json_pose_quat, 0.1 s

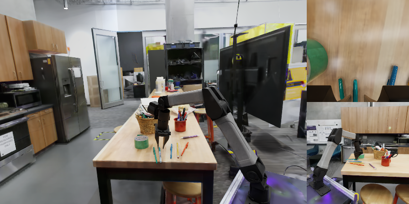R 445 14 26, 24 -8 -97, -75 -64 -13, 23. Camera -58 659 425, 63 -75 -19, -77 -64 -4
{"arm": {"position": [0.445, 0.014, 0.026], "rotation": [0.014, -0.898, 0.423, -0.125], "gripper": 0.023}}

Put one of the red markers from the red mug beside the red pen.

{"arm": {"position": [0.451, -0.012, 0.056], "rotation": [-0.026, -0.891, 0.413, -0.186]}}
